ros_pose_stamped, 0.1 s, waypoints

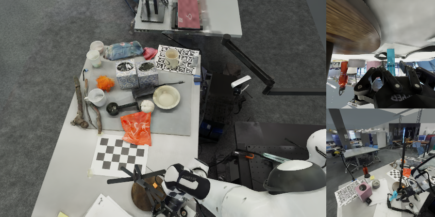R 589 199 47, 51 70 -50, -81 58 -1, 50. Camera 571 160 1085, 1 -46 -89, -100 -4 1
pose: {position: {x: 0.5886, y: 0.1993, z: 0.0471}, orientation: {x: -0.397, y: 0.769, z: 0.227, w: 0.447}}
gripper: {position: 0.0501}

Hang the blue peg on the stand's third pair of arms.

pose: {position: {x: 0.5910, y: 0.1981, z: 0.0383}, orientation: {x: -0.394, y: 0.777, z: 0.228, w: 0.435}}
gripper: {position: 0.0100}
